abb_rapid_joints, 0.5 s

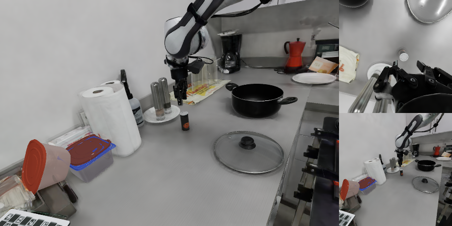R joints 2 41 -4 -90 2 131 -21, 701 -11 154, -1 1 -100, -33 94 1, 68. Camera 234 589 483, 61 -65 -45, -77 -62 -14
MoveAbsJ [1.9,40.5,-3.8,-90.1,2.4,130.9,-21.0], vmax, fine, tool0;
g_MoveTo 68.5;

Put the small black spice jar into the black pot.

MoveAbsJ [1.8,46.3,-3.5,-89.4,2.7,136.4,-21.0], vmax, fine, tool0;
g_MoveTo 68.4;
